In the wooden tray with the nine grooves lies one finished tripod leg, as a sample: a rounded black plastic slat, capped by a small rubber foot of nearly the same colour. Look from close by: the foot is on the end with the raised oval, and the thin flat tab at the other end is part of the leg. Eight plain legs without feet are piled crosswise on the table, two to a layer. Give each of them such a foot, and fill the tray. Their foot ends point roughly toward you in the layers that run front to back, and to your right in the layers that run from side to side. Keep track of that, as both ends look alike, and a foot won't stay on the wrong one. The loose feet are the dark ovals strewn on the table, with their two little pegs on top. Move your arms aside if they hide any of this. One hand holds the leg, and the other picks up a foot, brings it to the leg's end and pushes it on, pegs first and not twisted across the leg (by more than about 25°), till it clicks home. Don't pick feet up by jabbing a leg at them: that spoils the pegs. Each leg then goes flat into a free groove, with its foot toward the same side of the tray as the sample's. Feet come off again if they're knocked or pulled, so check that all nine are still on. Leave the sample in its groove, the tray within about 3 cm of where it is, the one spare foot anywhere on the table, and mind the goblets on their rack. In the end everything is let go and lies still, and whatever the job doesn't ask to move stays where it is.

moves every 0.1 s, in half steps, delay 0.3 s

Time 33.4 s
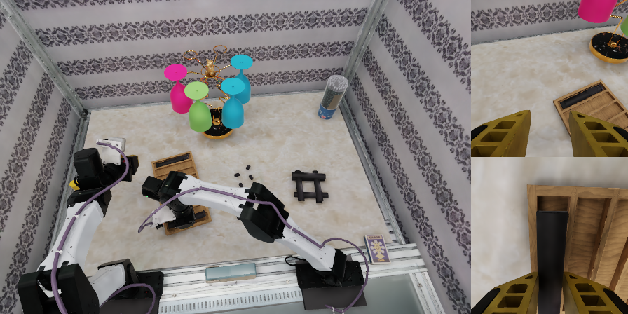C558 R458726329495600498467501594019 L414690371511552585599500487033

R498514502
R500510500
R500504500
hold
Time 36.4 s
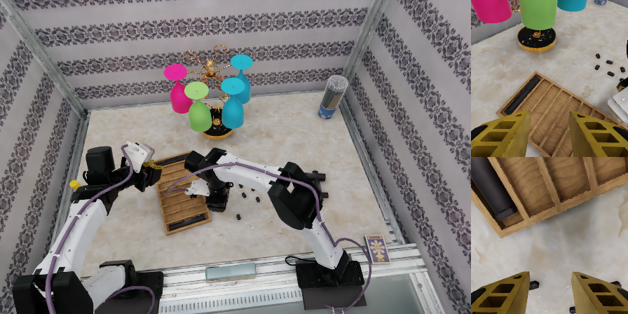C558 R489724345501600496518504598036 L443689361557554562574499433033

R586494561512552501500 L555512458500544494500
R557488545512538503500 L533508468498528496500
R524480530512522503500 L522510474494520496500
R504474520512510505500 L518514473492516495500
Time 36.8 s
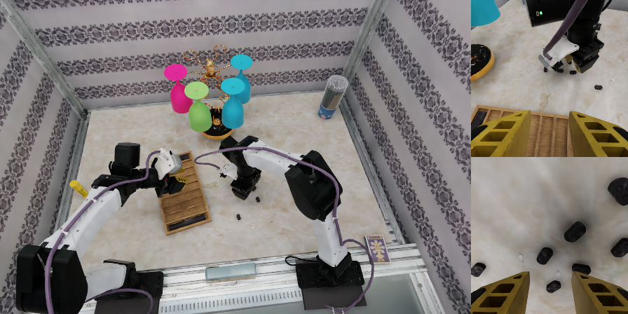C558 R511729357502600494555504583036 L463692354578553534540501408033

R499472514512506505500 L516514475490514495500
R497472512512504503500 L516514475490514497500
R497472510510502503500 L514514479490512497500
R499470510510502503500 L507510485492508497500
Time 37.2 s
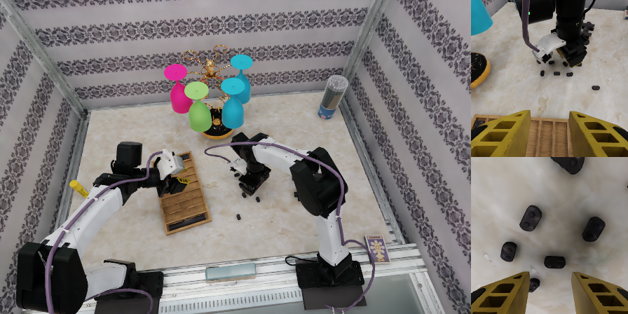C558 R517730360503600494564503577036 L464691353579552532536504407033

R499474510510502503500 L503504492
R500484506506500502500
R502496504
R502504500
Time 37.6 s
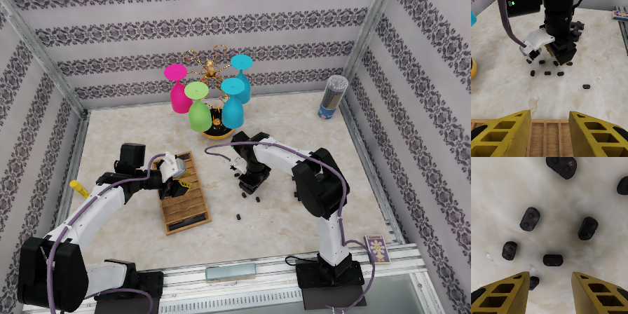C558 R516728361501600497565502576036 L466693350582552525530500405033

R500506498
R500506498
R500504498
R500504500
R500504500
R500504500
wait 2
R498512504502502500500
R493520510
R498532506
R502544500498504498500
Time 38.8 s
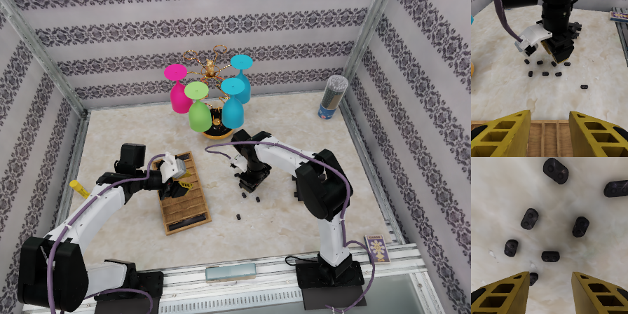C558 R516726362500600499565500576036 L466693350582551524529499404033

R506548494496504496500
R506544494494504496500
R504530498
R502522500
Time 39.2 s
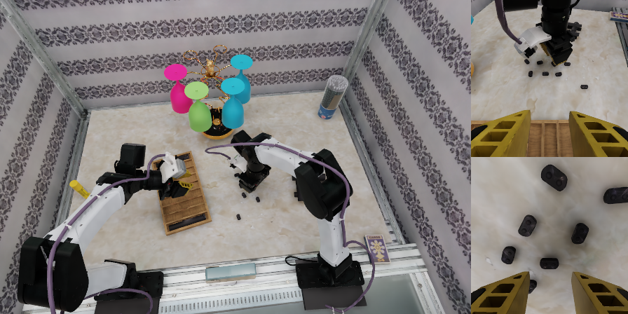C558 R516729362499600501565500576036 L466693350582551524529499404033

R502520498
R502518496
R504518494
R504518494
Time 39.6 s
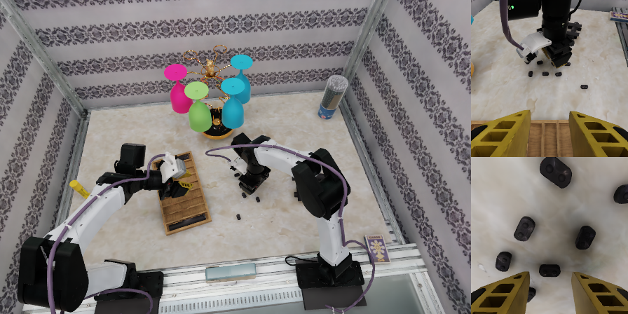C558 R516731362500600500565500576036 L466693350582551524529499404033

R504516494
R502510496
hold
hold
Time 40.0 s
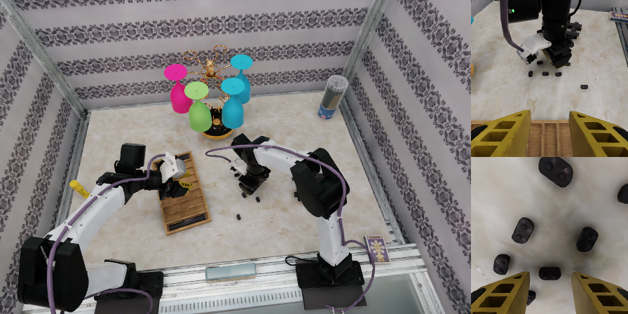C558 R516733362500600499566500575036 L466693350582551524529499404033

hold
R500500502500500500476
R500500500500500500476
R500500500500498500486
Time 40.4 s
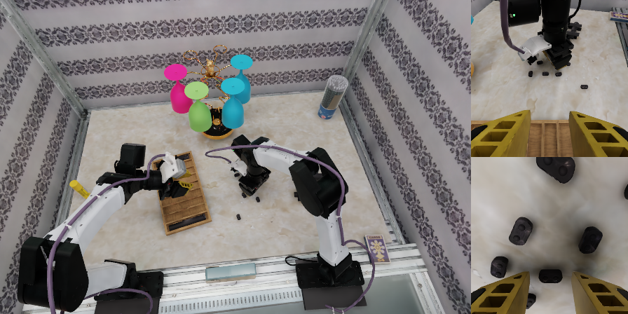C558 R516733362501600499567500575036 L466693350582551524529499404033

R500500500500498500495
R500500500500500500495
R500500500500500500495
R500500500500500500505
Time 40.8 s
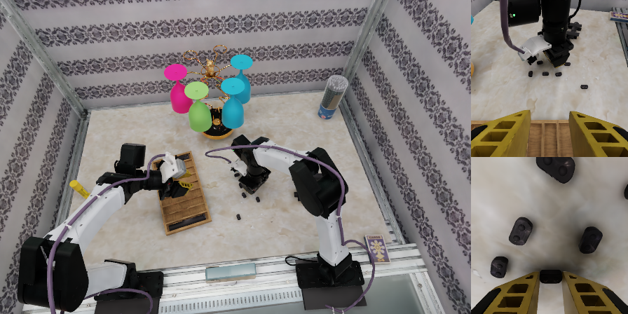C558 R516733361501600499567500575018 L466693350582551524529499404033

hold
R500490496498498500500
R501480490494500500500
R480452500501504514500
R461424511506508531500
R440392521514526557500
R426362528520544584500
R424344524520560608500
R425346512513566621500
R421348504502558633500 L514500503502504500500
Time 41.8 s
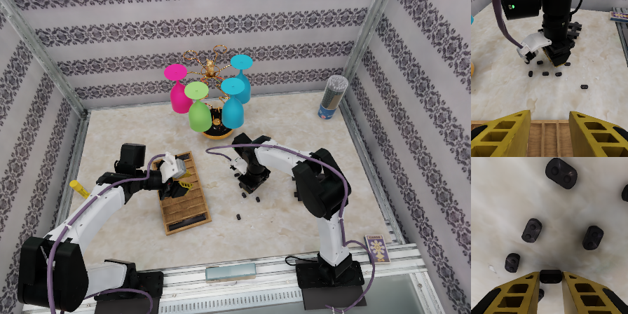C558 R514729361491600500571507570018 L466693350582551524529499404033

R417340506497546642500 L528502506502510500500
R420332500493528646500 L557508511504522500500
R428324492492512648500 L583510513504530500500
R436336477487492635500 L595512513506532498500
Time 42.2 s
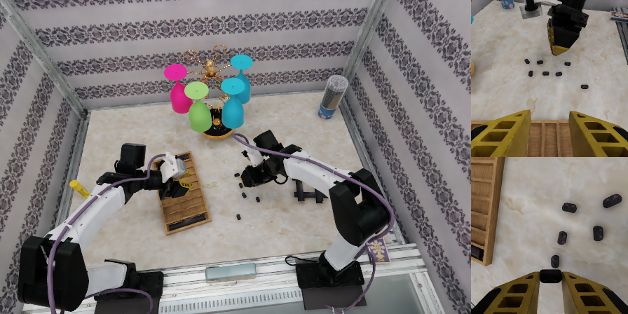C558 R508714360447584514579543543018 L467693350582552524528499404033

R445346466486476625500 L595510513508532499500
R453380464474466604500 L575504510508522499500
R461424463461460585500 L562498507508514499500
R470454468459462563500 L538496501506506498500
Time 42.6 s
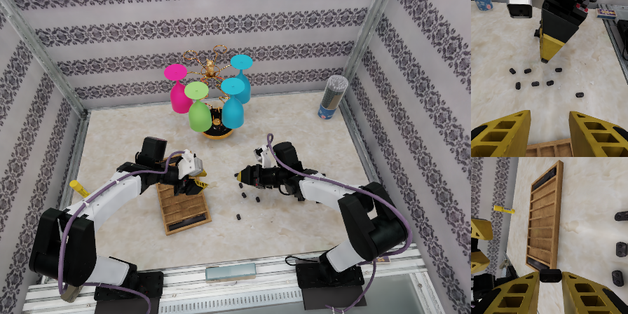C558 R502704357412544519547585522018 L480697352584553510514496401033

R478460472464466545500 L524496500
R490444477487474533500 L514496503
R495434484504482524500 L508498503
R499438488515488517500 L506500500
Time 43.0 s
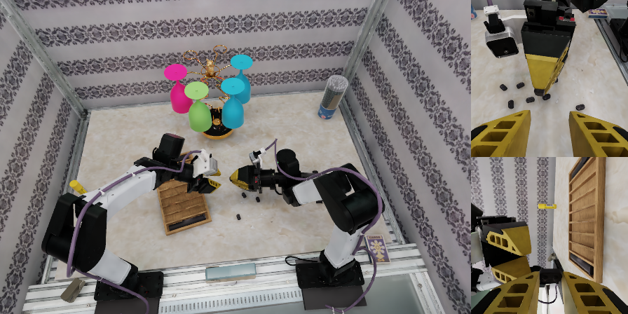C558 R495703355401514505514599499018 L489697352585552505506499400033

R499454492515490513500 L506500500
R500462494515492509500 L506500500
R500464496515492509500 L506500498
R500470498513494507500 L504500498
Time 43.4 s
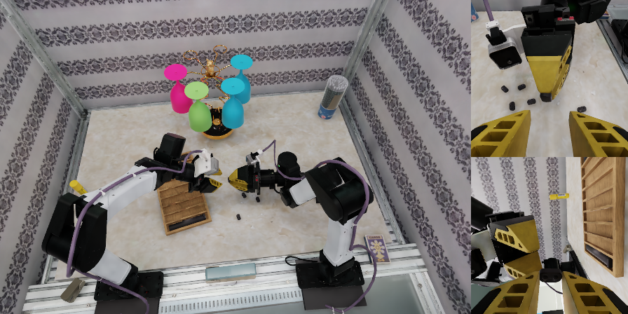C558 R494700354400505499505599491018 L489697353585552505506500400033

R500474502514496505500
R500480504510500505500
R500486504508500503500
R500490502
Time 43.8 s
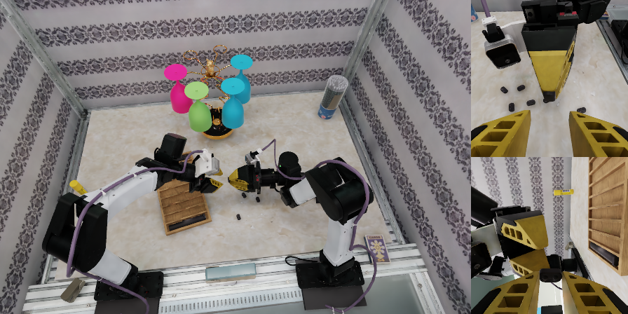C558 R494697353400503495503600494018 L490697352585552505506500400033

R500494502
R500496502
hold
hold
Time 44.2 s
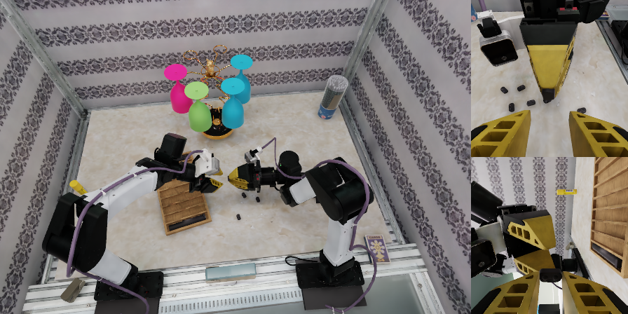C558 R494696353400501495502600496018 L490697353585552505506500400033

hold
L506500504
L511500507
L519500508
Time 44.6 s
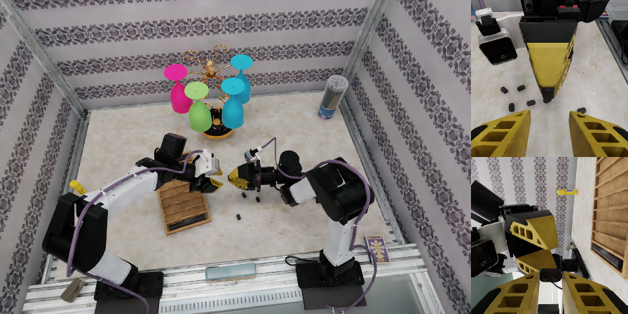C558 R494695353400501495501600498018 L490697353585552505506500400033

L524498504
L520498502
L516496503
L508496507
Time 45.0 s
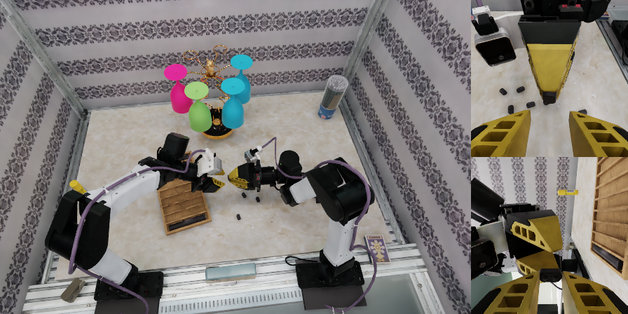C558 R494695353400501495501600498018 L492698353585552504506499400033

L504496506
L502496506
L502496504
L502496504
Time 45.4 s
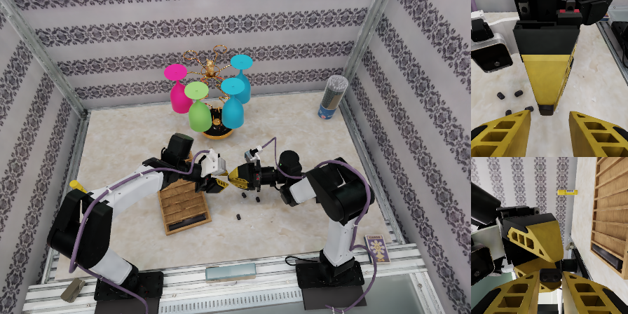C558 R494695353400501495501600498018 L494698353585552504506499400033

L500496504
hold
hold
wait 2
L500500500498500500473
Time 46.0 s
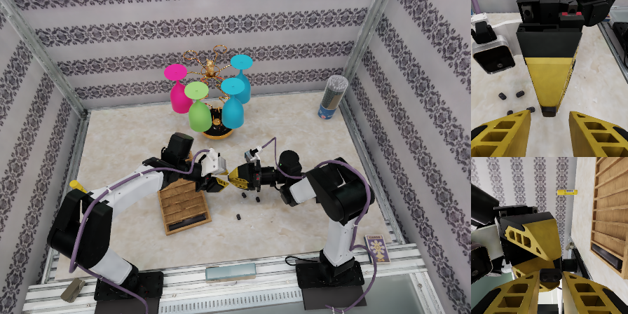C558 R494695353400501495501600498018 L494697353585552505506500400033

L500500500498500500473
L500500500498500500488
hold
hold
hold
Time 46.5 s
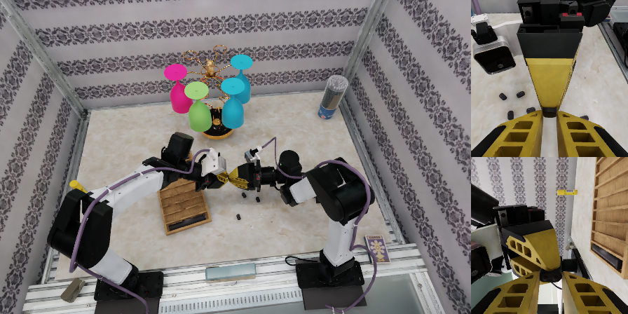C558 R494695353400501495501600498018 L495697353585552505506500400010

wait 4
R500500498500500500520
R500500498500500500520
R500500498500500500513
hold
hold
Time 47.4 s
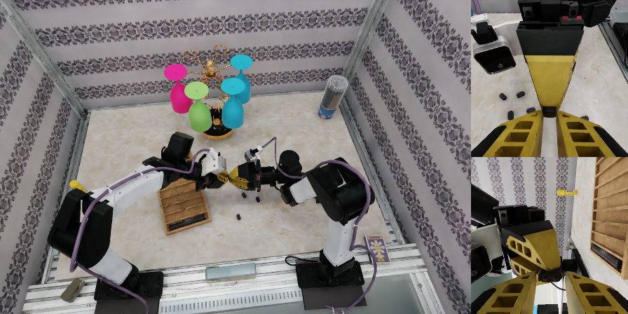C558 R495695353400501495501600498030 L495697353585552505506499400010

hold
R506506496496498500500 L492496493498504498500
R515512493492498497500 L487490491
R540538503483508489500 L476468500501500488500
R563564511471518480500 L465448511506494480500
R593574511495530463500 L455438513491476467500
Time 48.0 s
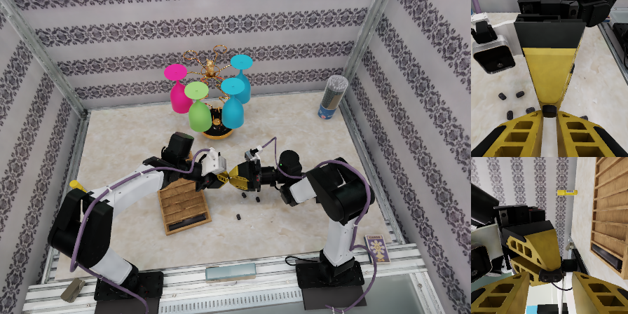C558 R495695353400501495501600498037 L495697353585552504506498400010

R610572509522538452500 L452436502473464456500
R622560504555534432500 L451450486446458446500
R630564504573528413500 L451456484427454438500
R632576500575508394500 L451456484415458433500
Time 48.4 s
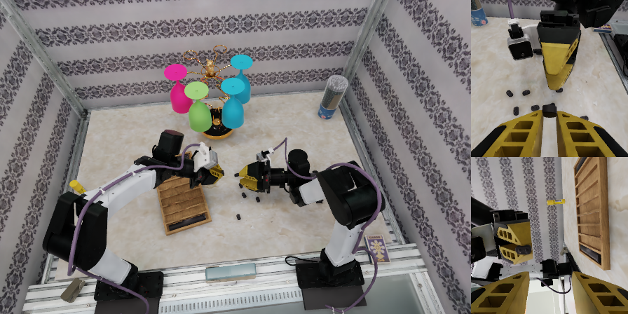C558 R505700356401510506510599494037 L489693356589545509514493401010

R633582498572492381500 L451450482411464431500
R632578502562468372500 L449448482409472431500
R636570501555450366500 L448452478405478430500
R635568495541426367500 L449470480399482436500
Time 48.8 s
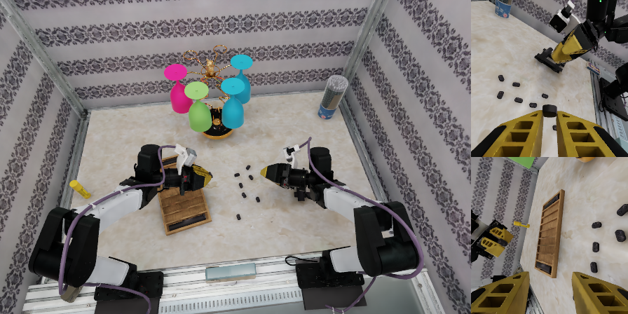C558 R524701360413536533546584528037 L480693353594527520531449420010

R635572489524410369500 L451492482390486441500
R629584486503394380500 L463500485409490455500
R626586480487384391500 L473496486432494467500
R609578487479380412500 L487486485464496479500
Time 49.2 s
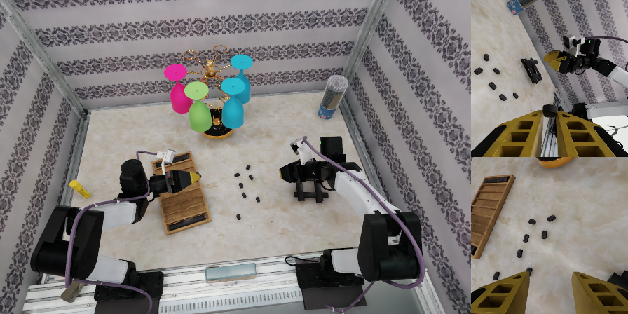C558 R542704366440569539574531559037 L472691352596509526518408465010

R597568494476380428500 L491488485483498487500
R571556490474402450500 L495494488494498494500
R550548482475422466500 L495498490
R529536468475452482500 L495502490
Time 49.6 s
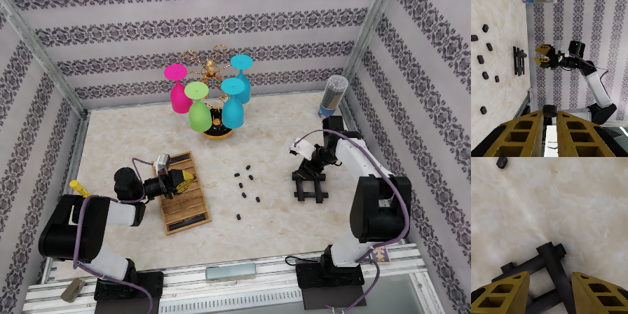C558 R559713373469593520541494591037 L468692352596503528503400501010

R517528465477472490500 L495502492
R511524465478486496500 L494500494
R508524471480494498500 L496498498
R506522472480498498500
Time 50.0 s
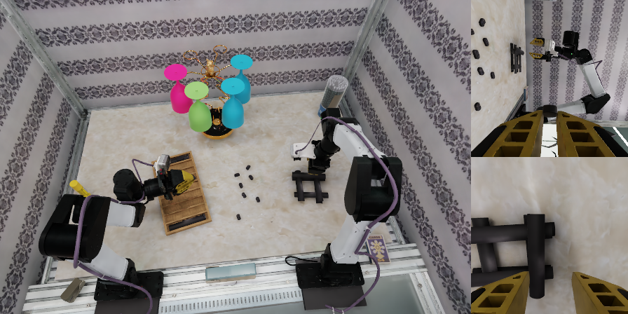C558 R566716376481598509505492600037 L468691351596502527501400504010

R506522472480500498500
R504520474482500499500
R502512480488500501500
R501504488492500501500
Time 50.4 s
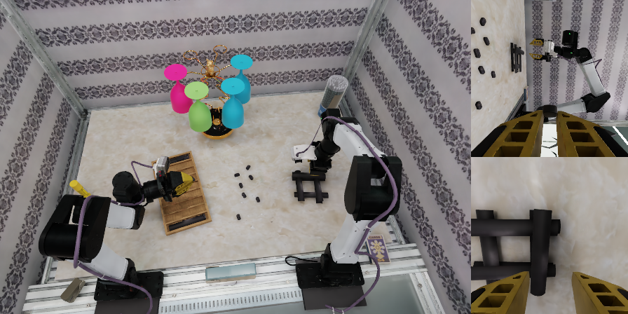C558 R567717375482598507500493600037 L468691350596501527501400503010

R500500496
hold
hold
hold
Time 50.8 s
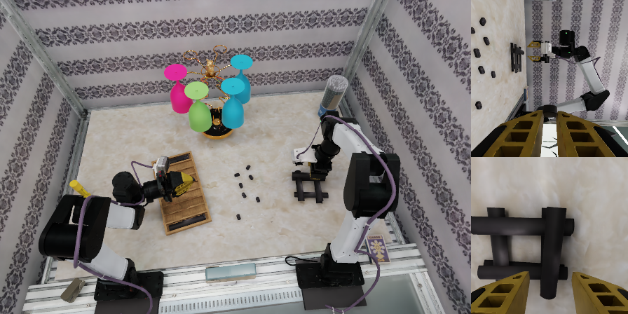C558 R567719372483599499500501600037 L468691350596501527501400503010

hold
R497508508504502500500
R497514516508504501500
R497530514506504500500
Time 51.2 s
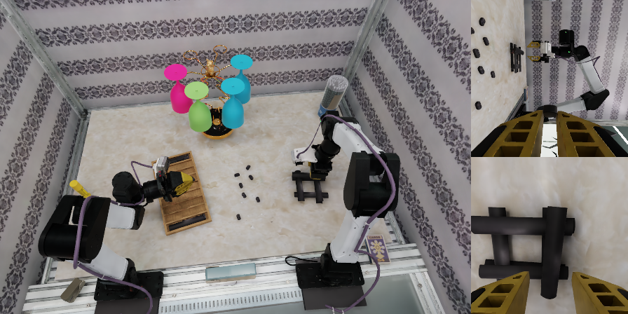C558 R567719371483599498500502600037 L468691350596501527501400502010

R495544510506506500500
R496554500500506500500
R494554496500506500500
R496540502
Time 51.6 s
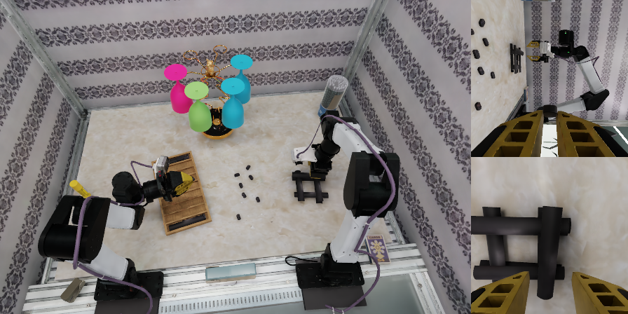C558 R567719373483599500500500600037 L467691350596501528501400502010

R496530502502504500500
R496520504
R496516504
R496514502
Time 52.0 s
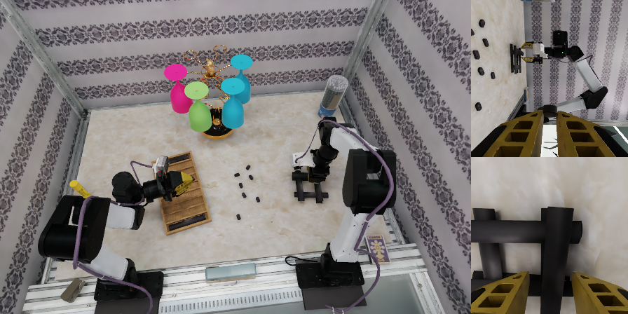C558 R567726371483599498501502600037 L467691350596501528501400502010

R496512500
R494512500
R494512500
R496510500
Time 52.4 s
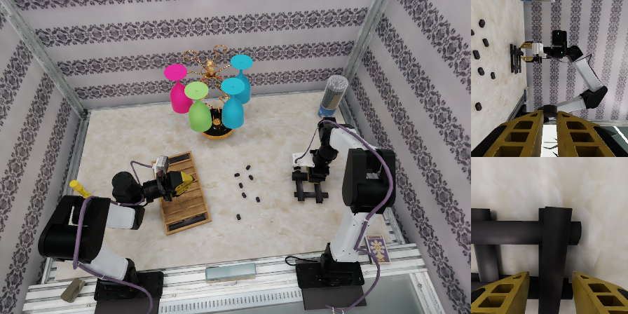C558 R567727372483599498501502600037 L467691350596501528501400502010

R498506502
R498504502
hold
hold
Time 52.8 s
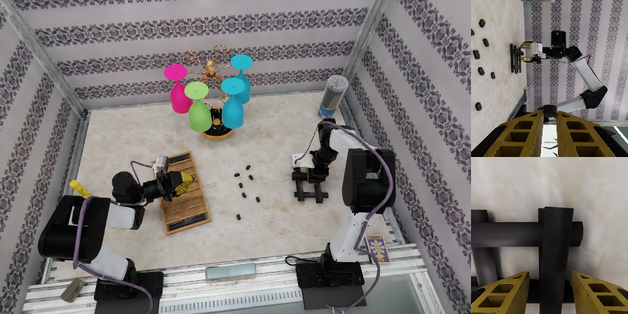C558 R567728371483599499503501600037 L467691350596501528501400502010

hold
R498500498498500500463
R498500498498500500463
R498500498498500500482
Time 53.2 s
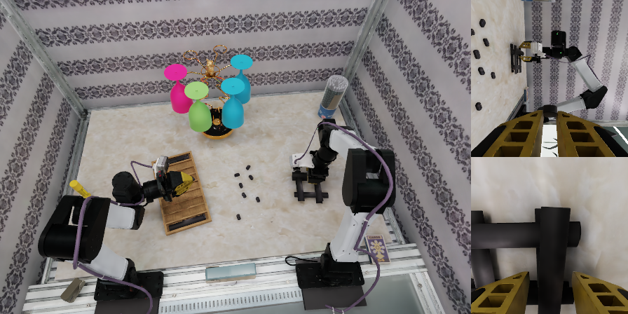C558 R567729372483599500503501600037 L467691350596501528501400502010

R498498498500500500482
R498498498500500500482
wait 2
R499488488494500500490
R500478478490500499490
R499454482492508497490
R500432494496516494490
R490420503497544488490
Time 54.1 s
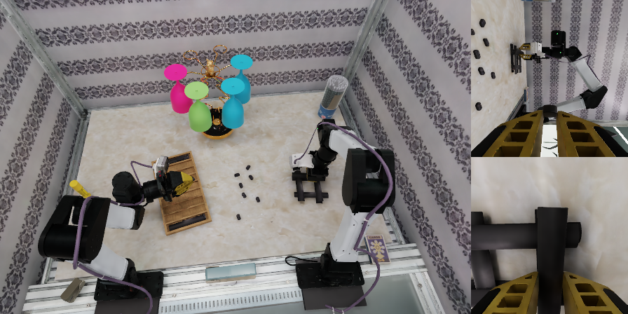C558 R567729371483599499504502600019 L467691350596501528501400502010

R478416504497572482490
R464422493494604479490
R459432487492626475490
R457436487496642476490 L516500505502498498500
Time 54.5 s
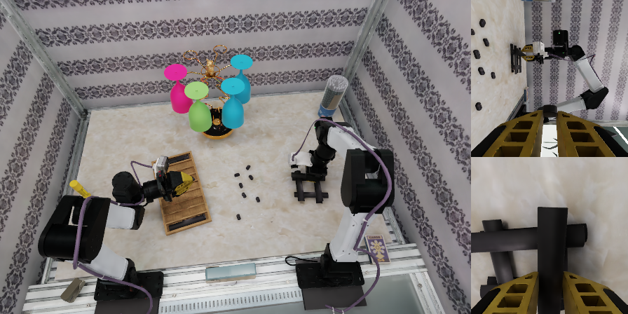C558 R566726369484599494510508599019 L467691350596501528501400502010

R459438489500650474490 L531502512506496498500
R460436493508654473490 L578516508504506498500
R460434495512656473490 L620532499500518498500
R460434497520658475490 L655542498500526500500
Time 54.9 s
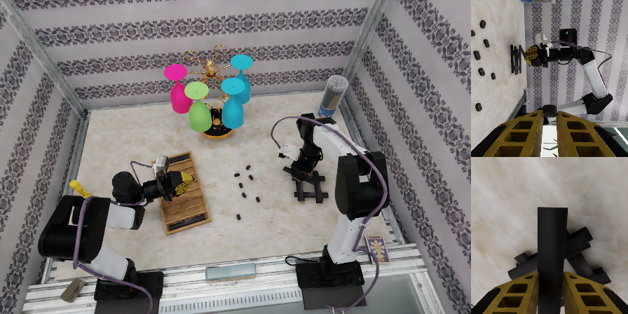C558 R555719367494600493564510576019 L468691350596501529501400502010

R460434497524660476490 L664536503506528498500
R462434497530660480490 L656528508510524497500
R460434499534658481490 L646524509510520497500
R462438499537652487490 L609514517510512495500
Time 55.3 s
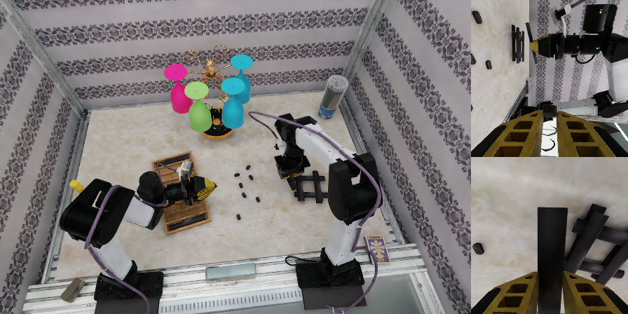C558 R545715364503600494599498517019 L488699347599504515503400507010

R462440499537646489490 L583506521508506495500
R476448504533618493490 L550508522
R489454509529592494490 L533508519
R505464510520560496490 L521510512
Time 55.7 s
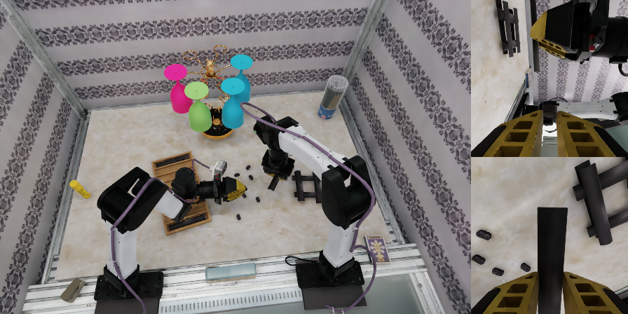C558 R536711362510599499589490456019 L508702346600503502503400504010

R513470511514536495490 L517510507
R515472511512520495490 L516512505
R515472513510510495490 L516512505
R515472513510506495490 L516510505
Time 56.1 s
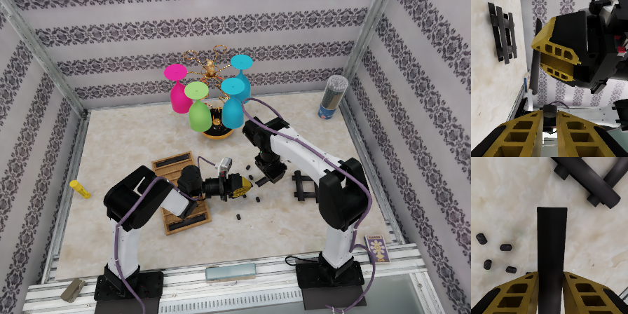C558 R530707361513599503556495418019 L513701349600502503501400502010

R515472513510504495490 L516510505
R513476511508502495490 L512508503
R510482507506502496490 L506506500
R508486505
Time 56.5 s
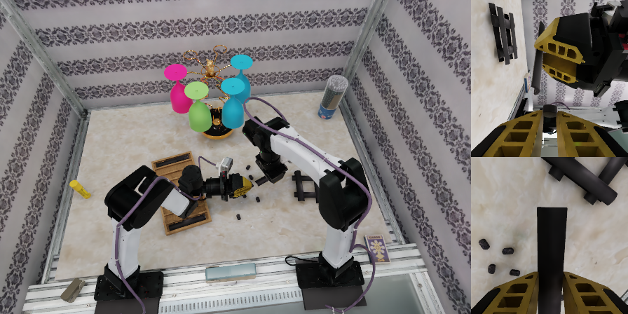C558 R530707361514599504551496414019 L514702349600502503502400502010

R504490502
R502492500
R498494500
hold
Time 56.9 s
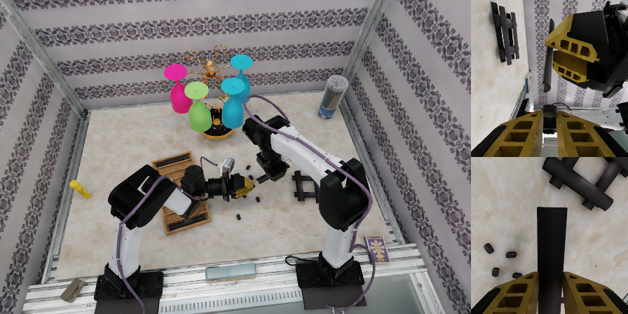C558 R531705362517598506551497414019 L515703349600502502502400503010

hold
hold
hold
R498502500
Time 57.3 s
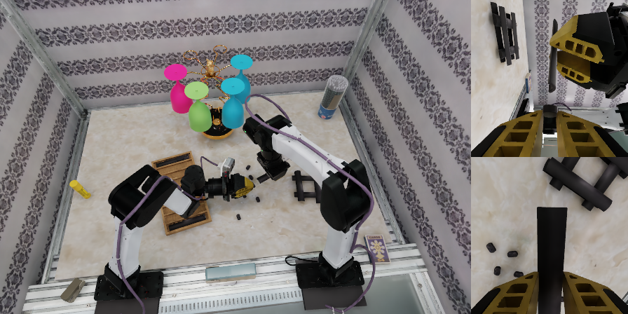C558 R532704362516598507551498414019 L515703349600502502502400503010

R496502500500498500490
R490502497500496500490
R486502495500494500490
R483502493500492500490
R479502490500492500490
R483502491500492500490
R487502493
R492502497
R492502497
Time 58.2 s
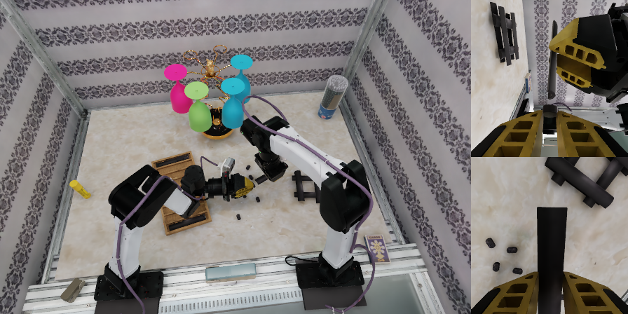C558 R530704361516598508553498415019 L515703349600502502502400502010

R494502498
R494502498
R494502498
R494502498
R494502498
R496502498
hold
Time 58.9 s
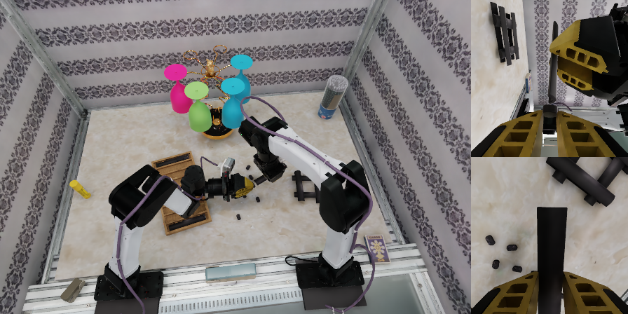C558 R529704361516598508554498416019 L515703349600502502502400502010

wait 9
R460506475489494517490 L504488520504492498500
R424510450477490534490 L507478539506482494500
R391506427466486548490 L510466557509472493500
R365504405457482559490 L510456575511464489500
R367504405457484559490 L510456573511464489500
